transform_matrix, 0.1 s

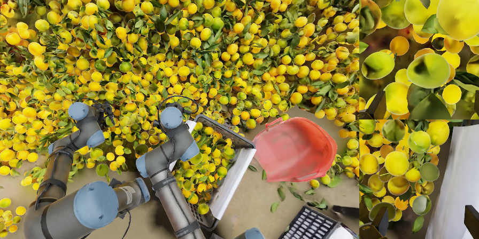R 455 256 342, -13 5 -99, 18 -98 -7, 80. L 340 604 211, 0 0 -100, -63 -77 0, 88. Camera 443 172 1344, 9 6 -99, 49 -87 -1
right matrix: 0.974 0.184 -0.131 0.455 0.191 -0.981 0.046 0.256 -0.120 -0.070 -0.990 0.342; gripper: 0.080
left matrix: 0.774 -0.633 0.000 0.340 -0.633 -0.774 0.000 0.604 0.000 0.000 -1.000 0.211; gripper: 0.088

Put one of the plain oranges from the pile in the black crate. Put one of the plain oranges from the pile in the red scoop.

right matrix: 0.969 0.189 -0.160 0.463 0.199 -0.979 0.051 0.307 -0.147 -0.082 -0.986 0.284; gripper: 0.081
left matrix: 0.773 -0.635 0.001 0.340 -0.635 -0.773 0.001 0.604 0.001 -0.001 -1.000 0.202
